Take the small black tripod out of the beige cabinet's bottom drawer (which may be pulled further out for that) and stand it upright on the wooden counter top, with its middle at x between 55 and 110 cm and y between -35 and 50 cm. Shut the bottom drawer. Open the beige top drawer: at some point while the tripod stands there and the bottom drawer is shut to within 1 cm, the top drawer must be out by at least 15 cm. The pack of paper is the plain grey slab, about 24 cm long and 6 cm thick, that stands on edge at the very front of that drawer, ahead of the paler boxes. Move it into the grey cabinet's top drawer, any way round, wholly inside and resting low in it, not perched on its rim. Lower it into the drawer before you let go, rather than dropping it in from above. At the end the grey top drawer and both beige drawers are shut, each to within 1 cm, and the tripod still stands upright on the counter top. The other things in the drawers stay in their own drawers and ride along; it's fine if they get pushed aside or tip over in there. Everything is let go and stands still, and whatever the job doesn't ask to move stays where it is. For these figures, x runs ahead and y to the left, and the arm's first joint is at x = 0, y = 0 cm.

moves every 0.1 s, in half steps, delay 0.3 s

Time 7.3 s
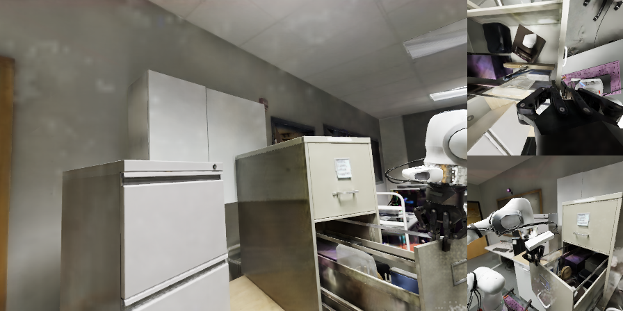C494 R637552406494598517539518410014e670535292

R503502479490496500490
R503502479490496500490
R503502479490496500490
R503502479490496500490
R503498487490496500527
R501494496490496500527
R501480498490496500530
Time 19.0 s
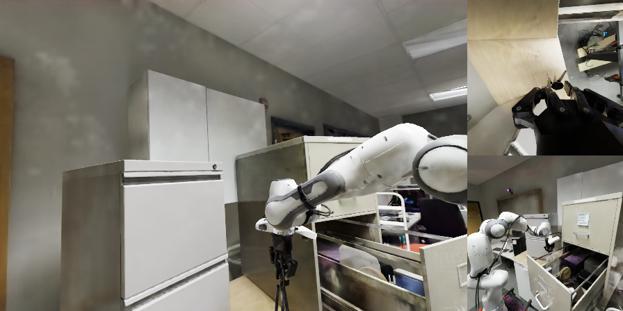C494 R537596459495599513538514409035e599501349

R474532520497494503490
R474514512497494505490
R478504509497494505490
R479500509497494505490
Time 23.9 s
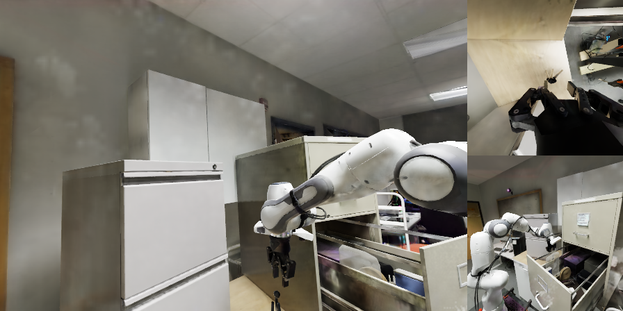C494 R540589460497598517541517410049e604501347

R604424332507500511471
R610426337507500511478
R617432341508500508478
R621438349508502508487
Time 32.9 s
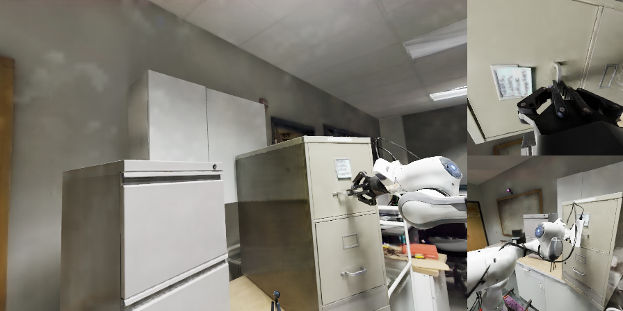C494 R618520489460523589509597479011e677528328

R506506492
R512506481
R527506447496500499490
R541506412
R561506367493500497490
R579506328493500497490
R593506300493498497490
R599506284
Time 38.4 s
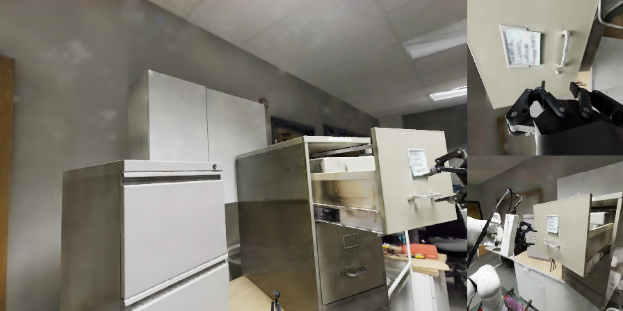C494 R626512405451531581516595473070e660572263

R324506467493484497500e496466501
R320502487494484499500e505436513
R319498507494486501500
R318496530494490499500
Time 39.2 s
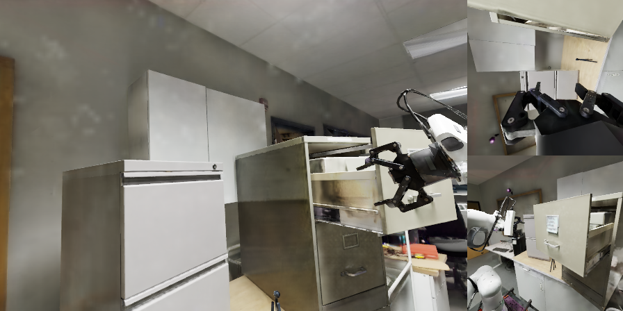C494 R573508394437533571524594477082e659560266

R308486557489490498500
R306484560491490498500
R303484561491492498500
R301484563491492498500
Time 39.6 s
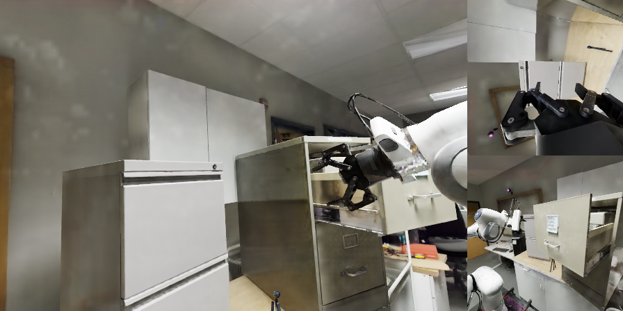C494 R546507397432534565527594478082e658538276

R301484563491492498500
R300486565491490498500
R300486565492490500500e367388632
R313492570492492502500
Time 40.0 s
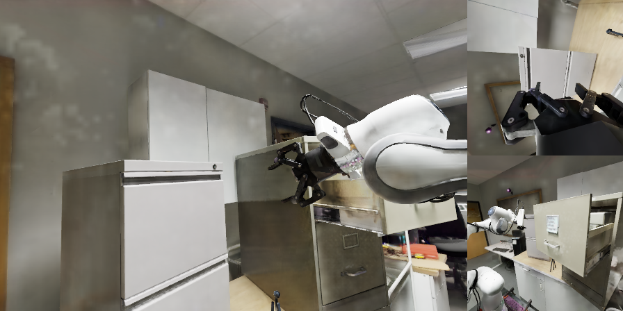C494 R519505401429537560530593479082e647518289

R327498575494494501500
R350508586
R366516595
R399516594
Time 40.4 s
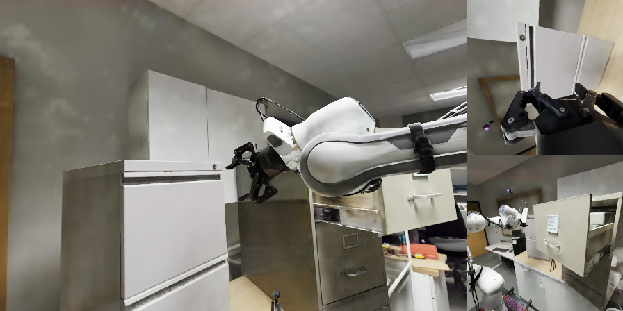C494 R493504406425539554532592478082e631504304

R424516586
R456508566
R480502548
R496498534
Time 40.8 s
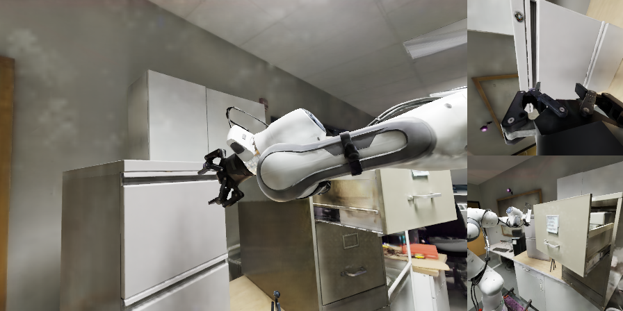C494 R475506414424539552532592477082e618498316

R502498528
R504500528
R506504527502506500500
R506504525
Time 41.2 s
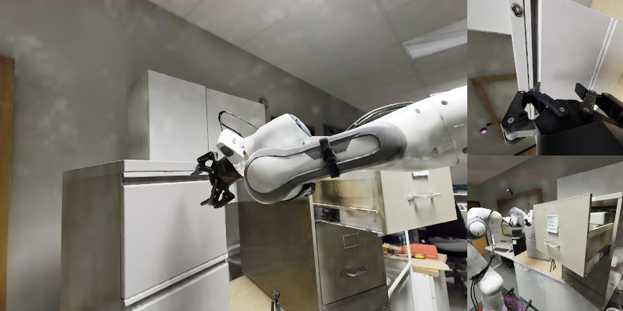C494 R472506417424539552532592477082e613498320

R502504518
R498502509
hold
hold
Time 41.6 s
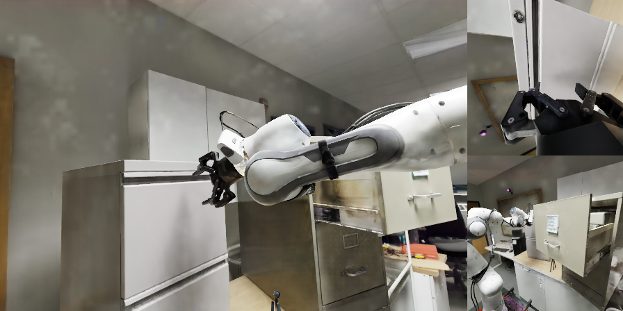C494 R473507420426539554532592477082e613498320

hold
hold
hold
hold
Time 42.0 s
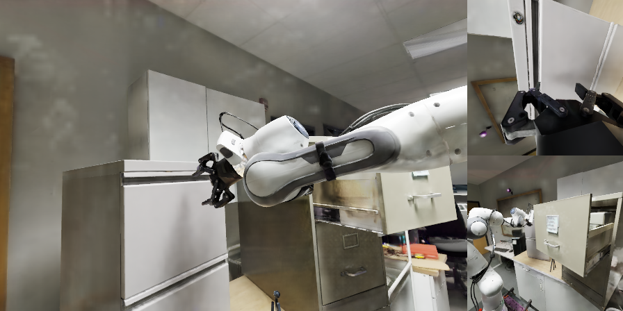C494 R472507420425539554531592477082e612497321

hold
R495500503
R487502507
R482502512
R477502516498502500500
R474502519
R475500516
R475500516
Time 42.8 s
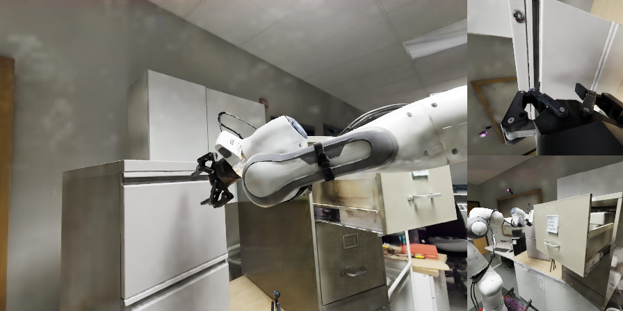C494 R471507421426539554531592477082e611497322

R475500516
R475502518
R474504519
R474504519
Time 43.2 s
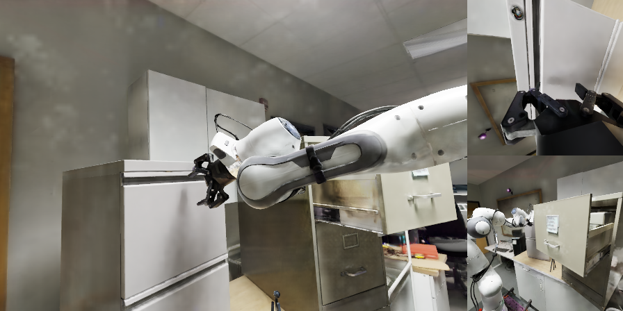C494 R468507423426539555531592476082e608497324

R474504519
R478502513
R480502513
R482504510
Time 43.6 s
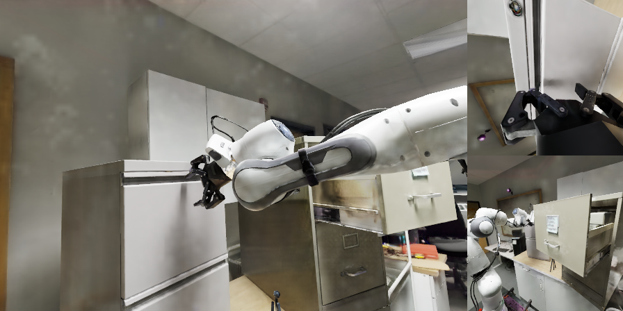C494 R465508425426539555531592476082e606497327

R482508510
R482510510
R485508508
R489504505
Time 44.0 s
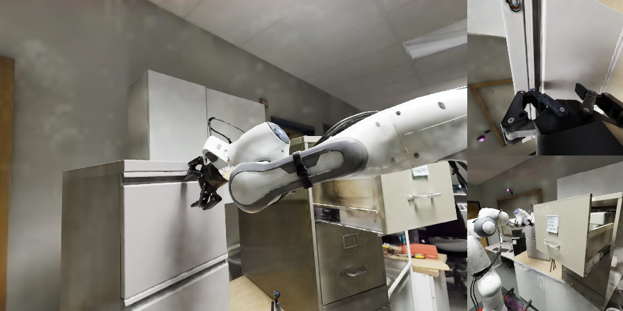C494 R463509427426539555531592476082e604497329

R493500504
R494498501
R496498501
R496500499
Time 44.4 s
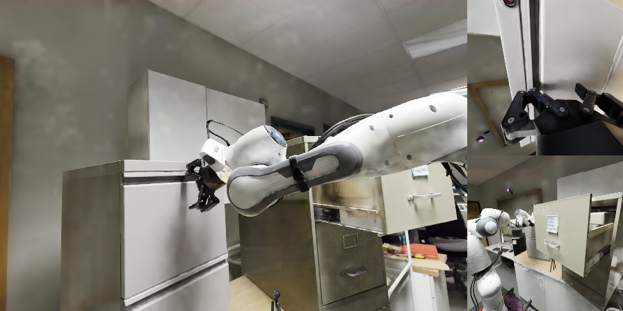C494 R462510428426539555531592476082e603498330

hold
hold
hold
hold
hold
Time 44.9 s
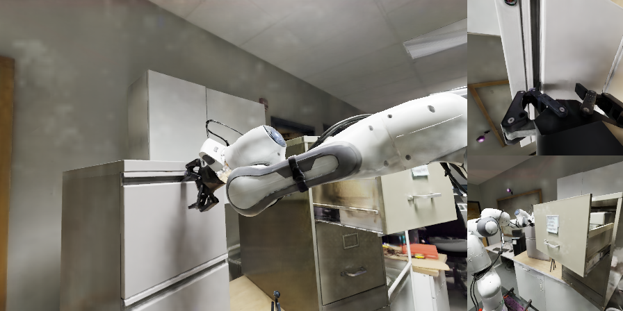C494 R461510428426539555531592476082e602498331

hold
R500518500
R500536500
R500568500
R502596500
R506614499
R505632497494500491500
R509630496491502486500
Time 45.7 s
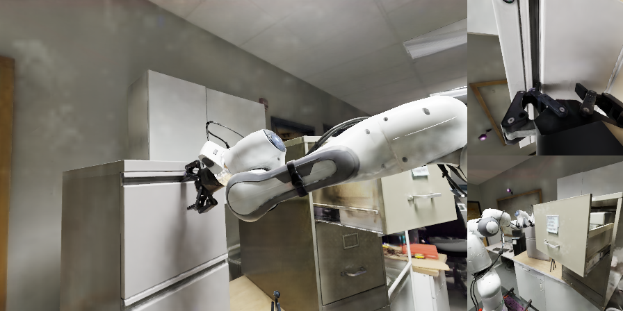C494 R460511429424534556528594479083e601498332

R509630494488502482500
R518630488485502479500
R526630481484502477500
R550632466484502477500
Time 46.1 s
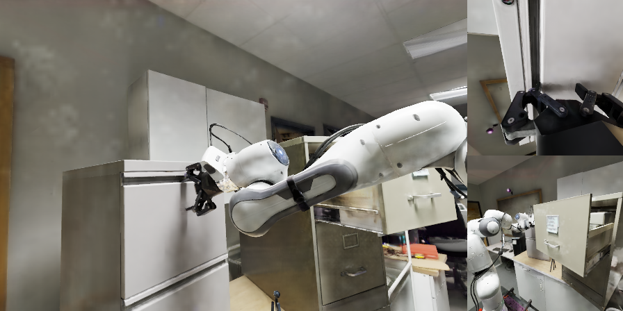C494 R460511429422528557522596483083e601498333

R572632448484502477500
R605632424484502477500
R632634405486502475500
R653634390486502475500
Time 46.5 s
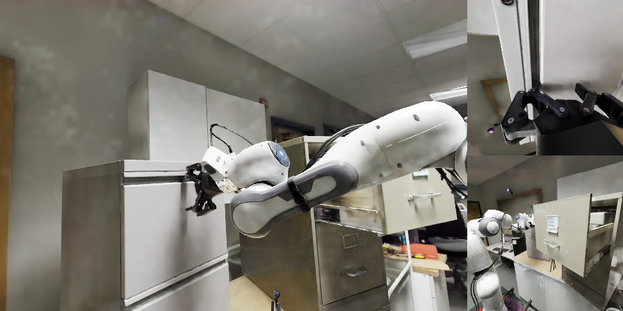C494 R460511428422527556522596483083e603498331

R663636382486502475500
R669636378484502477500
R671638378484502477500
R669638378484500475500
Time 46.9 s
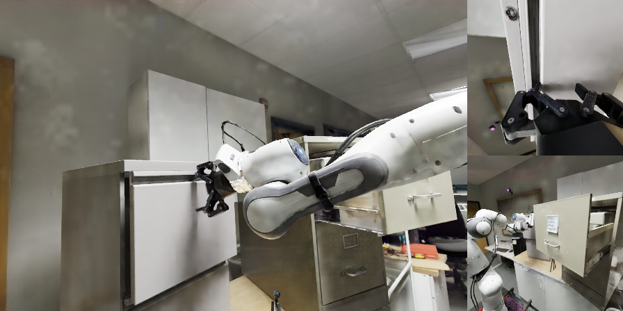C494 R473510419422527557522596483083e613498321

R669638380484500475500
R668640383482500475500
R664640384482500475500
R652640395482498475500
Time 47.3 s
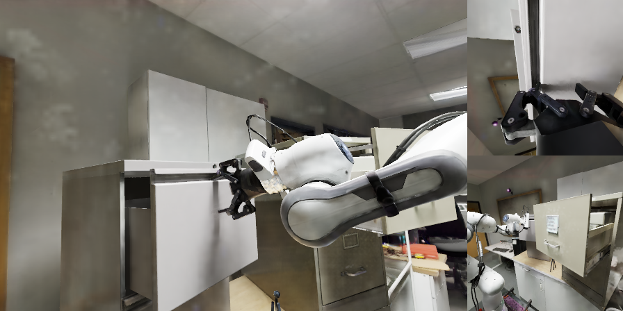C494 R491510405423527558521596484083e630503307

R638642404482498475500e655626433
R610642425482496477500
R586642445482496477500
R558642466480498478500
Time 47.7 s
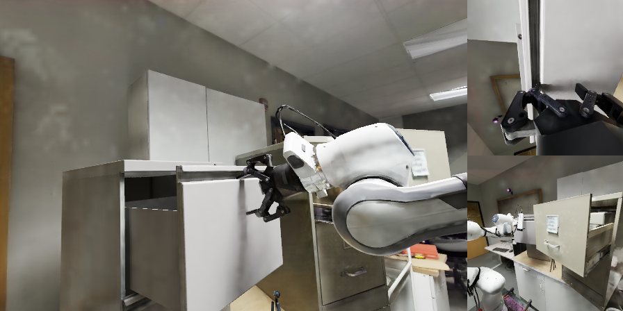C494 R508510392424527558522596484083e648514295

R539642481480498476500
R526642490480500476500
R519642493480500476500
R519642495480500476500
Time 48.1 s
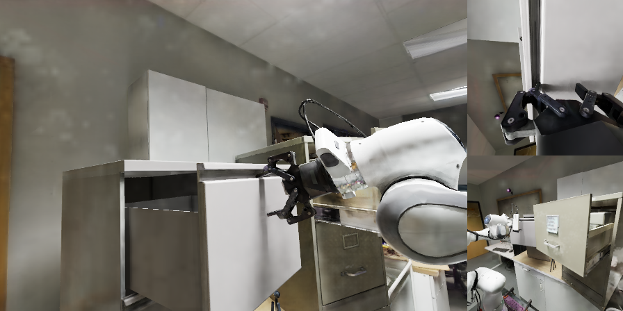C494 R516510386423526558521597485083e657523290

R519642495480500476500
R519642495480500476500
R519642495480500476500
R519626495480500476500
R518610496480500476500
R518568496480500476500
R518526496480500476500
R516510496481498480500
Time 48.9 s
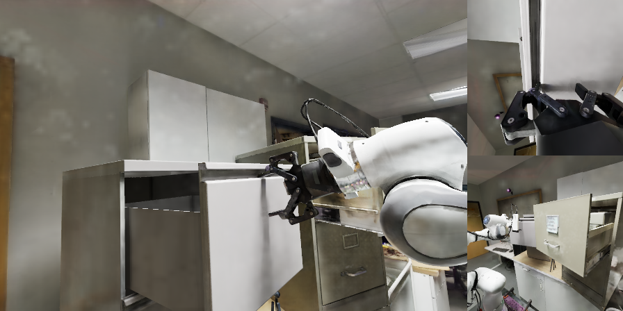C494 R517510386423526558522596485083e658524290

R514494499486498485500
R522490491489496490500
R531492483492496494500
R551482472493496496500
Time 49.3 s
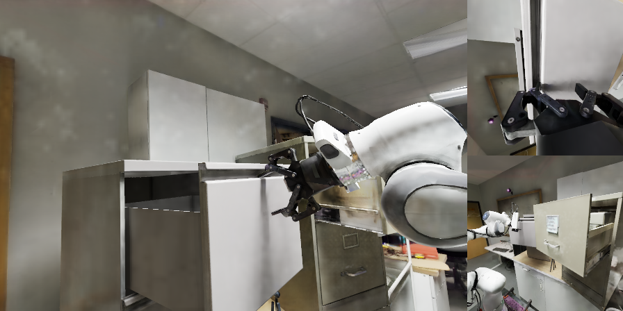C494 R518509385426535557528594479082e658524290

R569472463495498497500
R582450481492500492500
R585442503489502486500
R591422536483506479500
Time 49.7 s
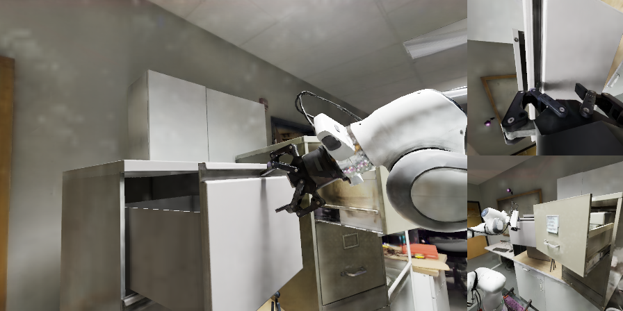C494 R521507383427538557530593477082e660526290

R593406563480508474500
R598398586477512471500
R597394600476516467500
R598402611475518465500
